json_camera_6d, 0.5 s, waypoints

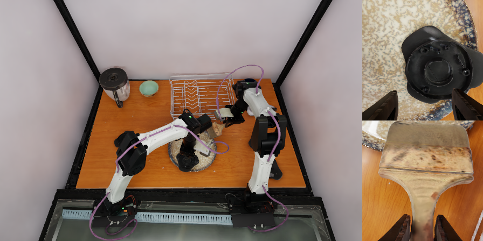R 230 17 1003, -30 61 73, -28 -79 54, 18. L 41 150 948, 4 58 81, -33 78 -54, 46. Camera 967, -2 -54 -84
{"right": {"position": [0.230, 0.017, 1.003], "rotation": [-0.912, 0.040, -0.409, -0.279, -0.791, 0.545], "gripper": 0.018}, "left": {"position": [0.041, 0.150, 0.948], "rotation": [0.944, 0.246, -0.218, -0.327, 0.777, -0.537], "gripper": 0.046}}

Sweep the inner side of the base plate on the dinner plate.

{"right": {"position": [0.230, 0.017, 1.003], "rotation": [-0.912, 0.037, -0.408, -0.276, -0.791, 0.545], "gripper": 0.000}, "left": {"position": [0.038, 0.160, 0.986], "rotation": [0.951, 0.257, -0.172, -0.308, 0.748, -0.587], "gripper": 0.046}}
